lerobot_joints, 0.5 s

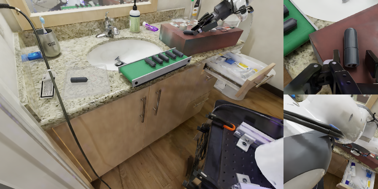R joints -45 17 -19 -120 62 120 51, 447 393 110, -28 66 -70, 92 39 0, 40. Camera -309 314 354, 65 30 -70, 45 -89 4
{"j1.pos": -45.4, "j2.pos": 17.5, "j3.pos": -19.0, "j4.pos": -119.6, "j5.pos": 62.2, "j6.pos": 119.7, "j7.pos": 51.1, "grip.pos": 46}

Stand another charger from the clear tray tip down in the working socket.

{"j1.pos": -45.3, "j2.pos": 17.5, "j3.pos": -19.1, "j4.pos": -119.6, "j5.pos": 62.2, "j6.pos": 119.7, "j7.pos": 51.1, "grip.pos": 0}
